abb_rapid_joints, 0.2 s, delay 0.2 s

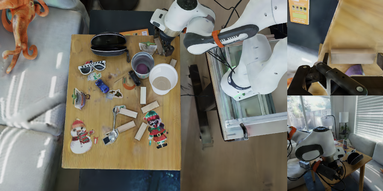R joints -1 -29 -28 -155 -6 140 -35, 387 -174 10, 24 5 -97, -21 98 0, 88. Camera 528 294 1235, -3 -20 -98, -99 14 0
MoveAbsJ [-0.9,-29.0,-28.0,-155.1,-6.2,140.4,-34.6], vmax, fine, tool0;
g_MoveTo 87.6;

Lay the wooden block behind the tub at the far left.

MoveAbsJ [-1.0,-28.9,-27.9,-154.7,-6.1,140.1,-34.5], vmax, fine, tool0;
g_MoveTo 88.2;
